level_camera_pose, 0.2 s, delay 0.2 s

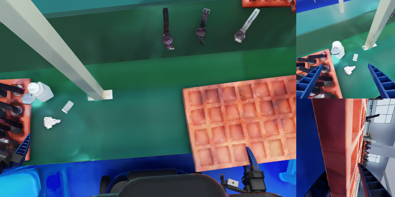R 385 1016 -29, -6 36 93, -4 -93 35, 49. L -426 801 37, 24 56 79, 95 2 -30, 102. Camera 1040, 0 98 18, 100 0 0
R596754243494536593496407535049 L394700259524556579595502470102

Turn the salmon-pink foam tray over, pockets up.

R596757242494536593496407536056
